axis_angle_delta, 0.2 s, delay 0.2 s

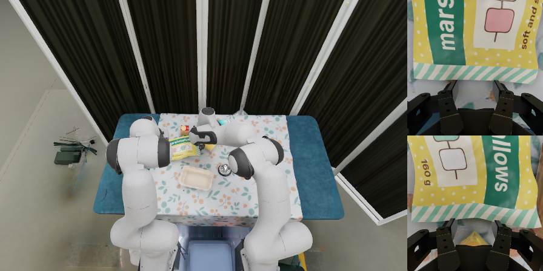R 608 79 27, -2 13 -99, 99 16 0, 51. L 543 327 25, 2 -7 -100, -96 -27 0, 51. Camera -155 23 1248, 56 3 -83, 5 -100 0

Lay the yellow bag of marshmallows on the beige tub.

right position: -3.1 -0.5 6.3; rotation: 0.10 0.15 -0.98 2.8; gripper: 5.1
left position: -1.4 -1.5 6.5; rotation: 0.06 -0.01 -1.00 3.6; gripper: 5.1
